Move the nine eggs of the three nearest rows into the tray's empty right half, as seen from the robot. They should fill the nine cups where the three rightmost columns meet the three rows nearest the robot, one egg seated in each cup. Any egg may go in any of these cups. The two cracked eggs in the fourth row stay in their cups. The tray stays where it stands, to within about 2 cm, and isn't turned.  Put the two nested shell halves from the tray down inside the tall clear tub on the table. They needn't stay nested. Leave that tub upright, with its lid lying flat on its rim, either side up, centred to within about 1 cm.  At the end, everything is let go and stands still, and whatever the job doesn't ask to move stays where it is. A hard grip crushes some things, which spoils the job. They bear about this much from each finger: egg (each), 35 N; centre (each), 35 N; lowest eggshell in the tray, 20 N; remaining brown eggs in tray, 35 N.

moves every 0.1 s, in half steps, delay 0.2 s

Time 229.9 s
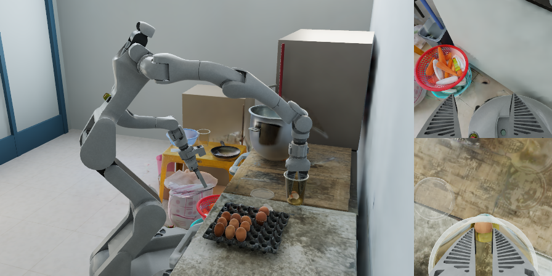C519 R600711661500600503600500507036e526588637 L494757778540591508529496404119e386646762 E500530

R500508500
R500500500
R500500500
R500498500
hold
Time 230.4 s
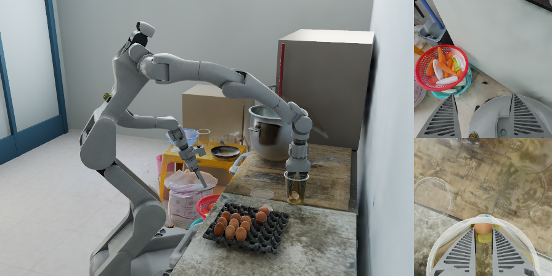C519 R600712661500600504600500506036e526589638 L494757778540591508529496404119e386646762 E500530

hold
R500500500
R500502500
R500504500
R500506500
R500506500
R500500500
hold
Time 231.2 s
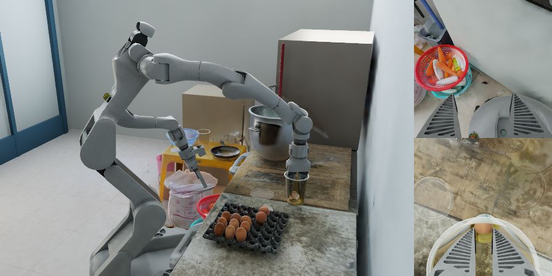C519 R600712661500600504600500507036e526589638 L494757778540591508529496404119e386646762 E500530

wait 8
R498500499
hold
hold
R501500496
R501500496
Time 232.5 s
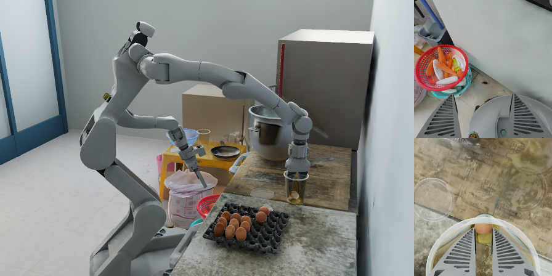C519 R600712661500600504600500507035e526589638 L494757778540591508529496404119e386646762 E500530

R501500496
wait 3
R501494498
R499488498
R501490498500500500493
R502494499500500500493
hold
hold
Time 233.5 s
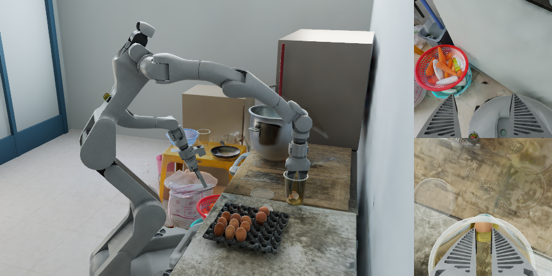C519 R600711661500600504600500507032e526587637 L494757778540591508529496404119e386646762 E500530

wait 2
R499502502500500500505
R499506502500500500505
R499506502
R497508503
R499508504
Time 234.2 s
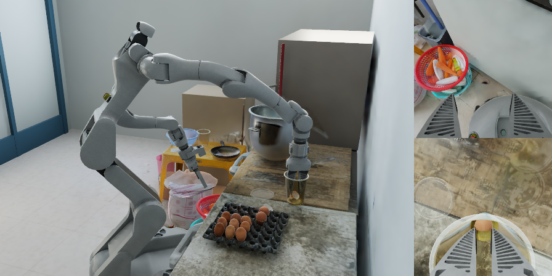C519 R600710660500600503600500506032e526588637 L494757778540591508529496404119e386646762 E500530

R499508504
R496508507
R496508507
R496510507
R496510507
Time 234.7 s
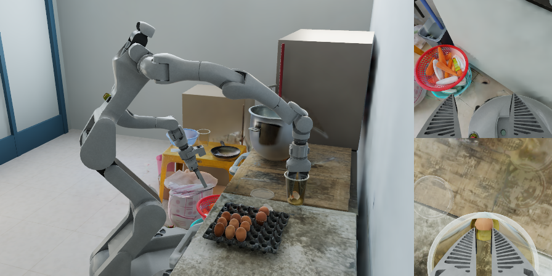C519 R600711660500600503600500506032e526589638 L494757778540591508529496404119e386646762 E500530

R496510507
R496508507
R494506506
R494506506
R496504507
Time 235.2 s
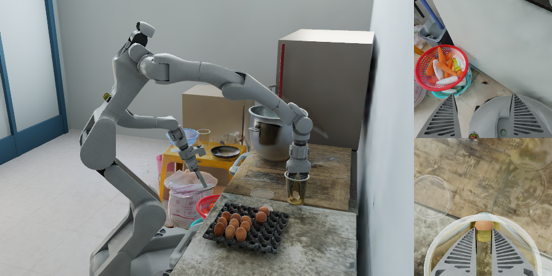C519 R601712660500600503600499506032e526590638 L494757778540591508529496404119e386646762 E500530

R496504505
R496504505
R496504507
R496504505
R496502505
R496496505
R497488503
R499484502504500499500
R502484501506500500500
R502488501506500500500
R501492502506500500500
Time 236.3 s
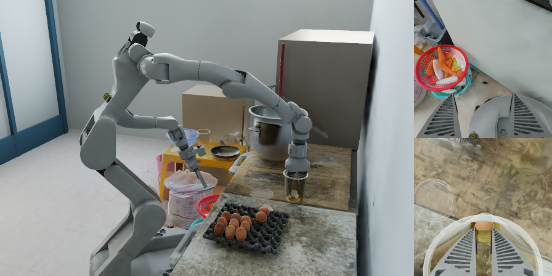C519 R599711662500600505600500507032e526588637 L494757778540591508529496404119e386646762 E500530

R501494504506500500500
R503494505
R505496506
R503496505
R503498505
